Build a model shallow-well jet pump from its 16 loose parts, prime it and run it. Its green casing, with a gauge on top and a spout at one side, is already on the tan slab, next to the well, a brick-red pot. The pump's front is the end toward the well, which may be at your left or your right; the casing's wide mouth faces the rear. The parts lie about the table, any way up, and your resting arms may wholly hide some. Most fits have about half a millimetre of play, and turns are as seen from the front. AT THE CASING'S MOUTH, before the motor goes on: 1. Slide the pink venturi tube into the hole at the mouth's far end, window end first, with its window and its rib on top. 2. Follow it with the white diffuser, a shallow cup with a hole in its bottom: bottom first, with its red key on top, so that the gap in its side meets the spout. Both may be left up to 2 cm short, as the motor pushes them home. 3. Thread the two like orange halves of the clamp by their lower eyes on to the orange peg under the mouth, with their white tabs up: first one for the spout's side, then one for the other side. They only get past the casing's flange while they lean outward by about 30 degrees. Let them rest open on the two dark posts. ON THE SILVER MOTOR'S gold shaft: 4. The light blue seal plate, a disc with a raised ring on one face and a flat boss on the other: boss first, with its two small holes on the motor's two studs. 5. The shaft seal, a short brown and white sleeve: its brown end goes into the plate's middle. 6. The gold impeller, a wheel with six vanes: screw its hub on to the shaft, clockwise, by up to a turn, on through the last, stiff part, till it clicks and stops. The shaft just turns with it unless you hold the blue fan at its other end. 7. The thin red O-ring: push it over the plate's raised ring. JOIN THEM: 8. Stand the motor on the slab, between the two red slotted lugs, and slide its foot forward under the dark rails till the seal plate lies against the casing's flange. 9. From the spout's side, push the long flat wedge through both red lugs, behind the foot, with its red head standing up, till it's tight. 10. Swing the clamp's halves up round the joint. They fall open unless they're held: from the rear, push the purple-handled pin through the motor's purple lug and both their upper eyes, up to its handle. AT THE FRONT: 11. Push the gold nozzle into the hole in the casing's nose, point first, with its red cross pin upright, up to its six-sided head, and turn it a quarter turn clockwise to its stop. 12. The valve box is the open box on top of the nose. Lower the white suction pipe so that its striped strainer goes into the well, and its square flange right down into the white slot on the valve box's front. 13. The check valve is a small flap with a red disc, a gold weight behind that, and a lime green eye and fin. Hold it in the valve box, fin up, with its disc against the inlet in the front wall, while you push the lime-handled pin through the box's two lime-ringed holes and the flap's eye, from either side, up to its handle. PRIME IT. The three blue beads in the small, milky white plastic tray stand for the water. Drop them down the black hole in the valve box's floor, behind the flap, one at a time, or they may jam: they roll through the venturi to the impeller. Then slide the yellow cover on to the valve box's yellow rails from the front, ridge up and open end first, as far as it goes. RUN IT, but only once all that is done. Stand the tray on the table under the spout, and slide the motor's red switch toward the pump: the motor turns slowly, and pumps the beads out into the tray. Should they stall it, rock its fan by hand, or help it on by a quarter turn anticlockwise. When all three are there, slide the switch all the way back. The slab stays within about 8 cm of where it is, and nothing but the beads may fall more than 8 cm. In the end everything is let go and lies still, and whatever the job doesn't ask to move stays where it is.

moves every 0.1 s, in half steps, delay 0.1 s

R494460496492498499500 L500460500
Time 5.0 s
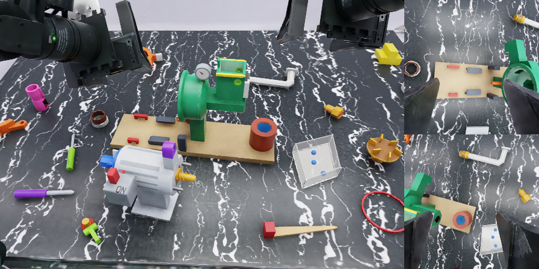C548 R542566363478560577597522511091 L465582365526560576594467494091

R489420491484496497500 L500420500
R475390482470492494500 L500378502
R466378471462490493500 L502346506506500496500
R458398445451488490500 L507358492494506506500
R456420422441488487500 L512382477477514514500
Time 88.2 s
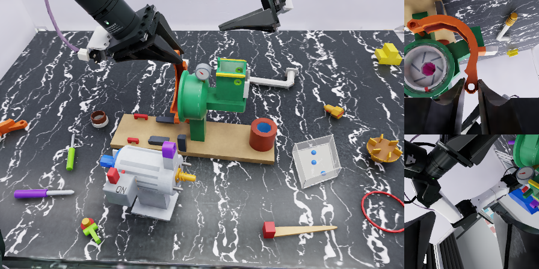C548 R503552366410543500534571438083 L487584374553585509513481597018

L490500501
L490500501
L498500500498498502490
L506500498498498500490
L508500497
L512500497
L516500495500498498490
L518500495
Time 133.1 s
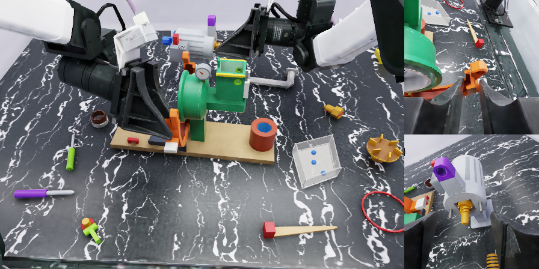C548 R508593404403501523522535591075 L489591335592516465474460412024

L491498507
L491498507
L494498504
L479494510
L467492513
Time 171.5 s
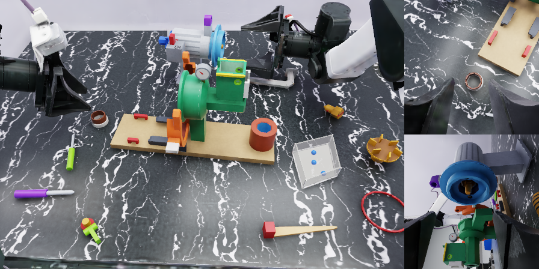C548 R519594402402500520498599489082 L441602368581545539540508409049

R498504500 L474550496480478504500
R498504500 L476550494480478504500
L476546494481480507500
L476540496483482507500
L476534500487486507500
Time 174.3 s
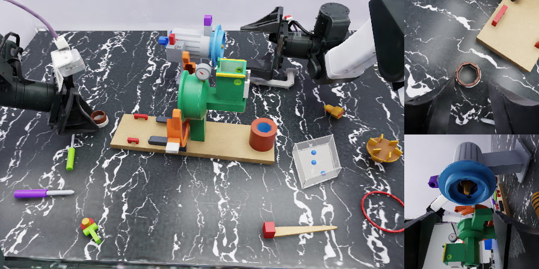C548 R519594402402500520498599489082 L441617368577553535544496410049

L515482517510508497500
L513480515508508497500
L513480513508506497500
L513480513508506497500
L511482511508506497500
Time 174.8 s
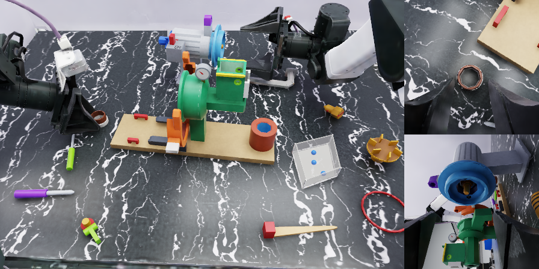C548 R519594402402500520498599489082 L442617369577553535543497410049

L509484509506504496500
L506488506504502496500
L502494502
hold
hold
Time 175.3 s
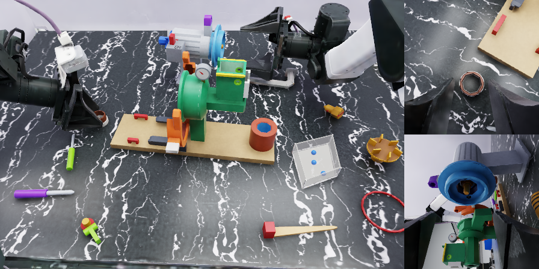C548 R519594402402500520498599489082 L443615370579551534541499409049

L498498502502500502460
L498500502502500502460
L498500502500500502461
L498500502500500502469
L498500502500500502469
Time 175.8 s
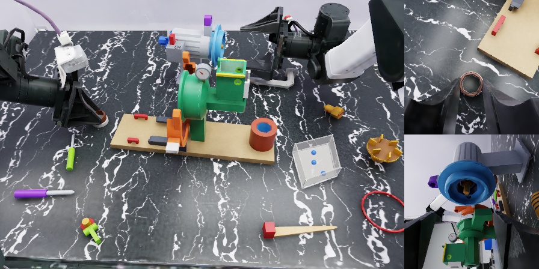C548 R519594402402500520498599489082 L443615370579550534540499408032

L498500500500500502469
L498488498
L498476498
L498464498
L500454498
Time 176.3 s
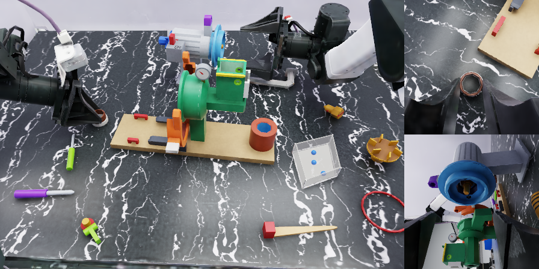C548 R519594402402500520498599489082 L443614370579551534540498408032

L500460498
L500472498
L500486496
L500492494
L500492496
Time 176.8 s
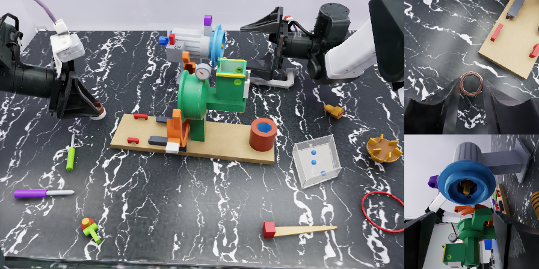C548 R519594402402500520498599489082 L443610370579551534540499408032

L500492498
L498492500
L498494500
L498496500
hold
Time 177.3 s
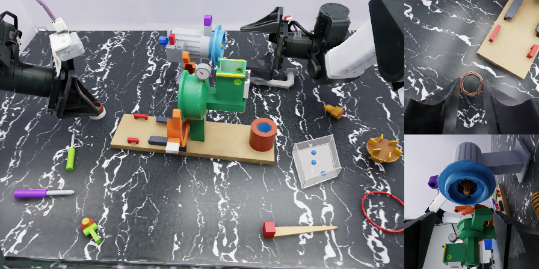C548 R519594402402500520498599489082 L443609370579550534540500408032

hold
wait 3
R483480485508500499500 L500490502492492493490
R468460469516500497500 L502478502485486489490
R455444456522500496500 L504468504479482484490
R450420446533502495492 L509460507475478480490
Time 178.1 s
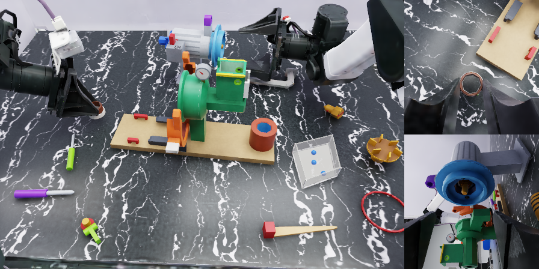C548 R516595400402501519499599490082 L443607370579550535544494410032

R452394446543504493492 L513456507472476476490
R467396457542506495494 L516464505474480476490
R471404458543508493495 L521462508472478474490
R471418456543510493500 L525458514472478472490
R479446464531508492500 L523462514480482474490
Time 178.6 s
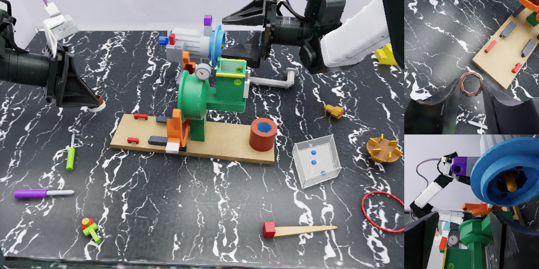C548 R508580391402500519503599514071 L445602370579549537555473421032

R471440462535508493500 L525456516478480472490
R467432459539508491500 L527452518476478470490
R461430455543510491500 L533448519473474466490
R454422452549510490500 L536444521471472464490
R441426465551510490500 L536444523469470463490
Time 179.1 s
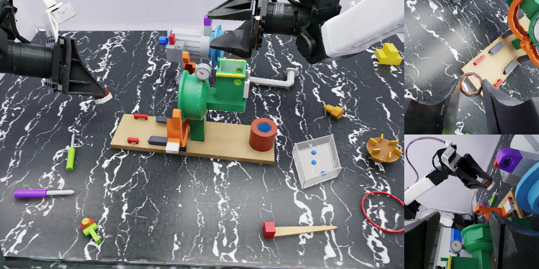C548 R500570384402500520507593535070 L449596372579545541561452437032

R430442476549510490500 L534450521467470463490
R449466490535510493500 L525464516476478472490
R474478500522510496500 L525468516476478474490
R498474506514510497500 L525468516474474474490
R509472509512508499500 L531466516470470472490
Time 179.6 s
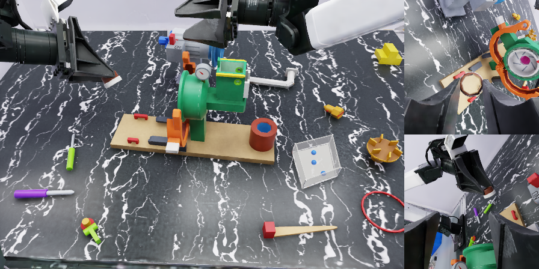C548 R489567380402501520512585551070 L455589375580540545559431457032

R509470507510508501500 L533464519466468471490
R510466505510506503500 L533466519464466471490
R510464503508506503500 L530468520462466469490
R508466501508504503500 L530468522464464469490
R508476501506502502500 L530466524464464469490
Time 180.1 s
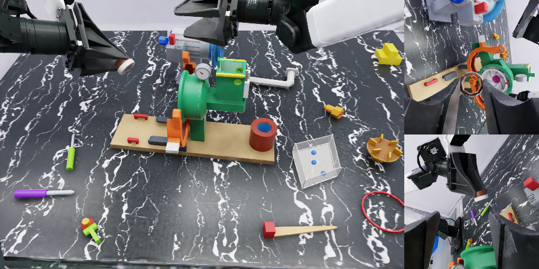C548 R489564381403501523513583554070 L462582377578538549551415484032

R506492500 L532464525464462469490
R502506502 L532462525464462469490
R500510502 L532460527464462469490
R498510500 L532456531466462469490
R498510500 L534452533468462471490
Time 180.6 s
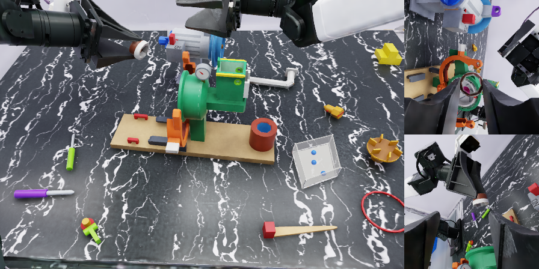C548 R490561381403500524513582555070 L469577379575539554536408516032

R498510500 L531448537472464474490
R498510500 L523446536482468478490
R498510500 L515448533487472481490
R498510500 L510458529489476485490
R498510500 L508464525491480487490
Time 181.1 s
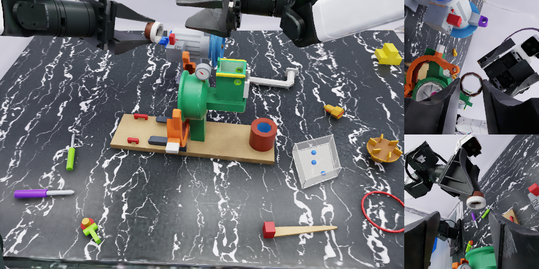C548 R490561381403499524513582556070 L475571382571540559521409536032

R498510500 L508466523493484489490
R498512500 L508468521497486492490
R498512500 L508470521497488492490
R498510500 L509470519499488492490
R500510500 L507472519498488494490
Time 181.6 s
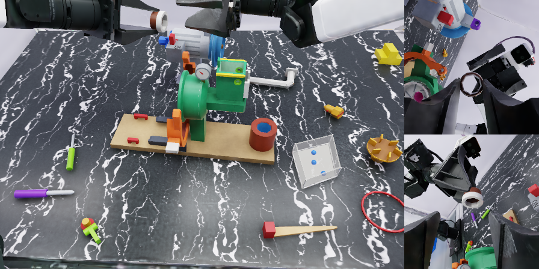C548 R490562381403499524513582556070 L477568383569540560514411544032

R500506500 L503478516502490496490
L499480516504492498490
L497482516506494498490
L497482514508496499490
L497482514510496499490
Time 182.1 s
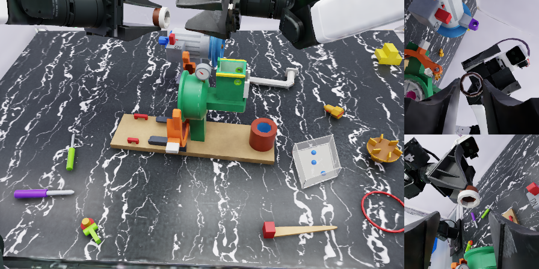C548 R490562381403499524513583555070 L478567384568542560512412547032

L497482514510496499490
L497482514510496499490
L499482512510498499490
L499484510508498499490
L500488506506500498490
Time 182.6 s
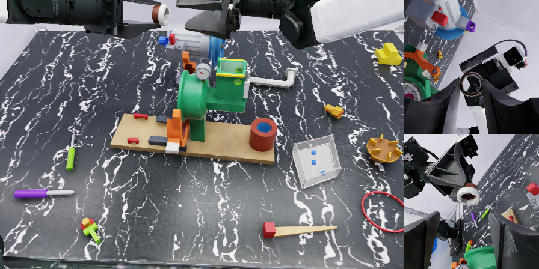C548 R490562381403499524513583555070 L478566385567540562511412545032

L500494504
hold
hold
hold
L500504498
